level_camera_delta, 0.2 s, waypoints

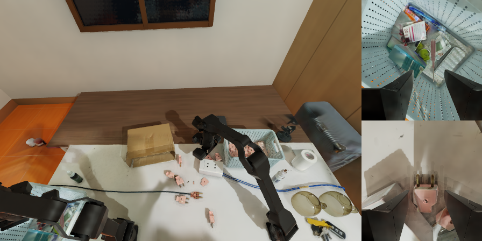R 120 785 436, 1 99 -14, 67 10 73, 44. L -527 606 108, -20 98 2, 87 17 46, 40. Camera 817, -3 75 66, 100 3 0

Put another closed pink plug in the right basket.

R500512498500500500475 L500500500500500500499
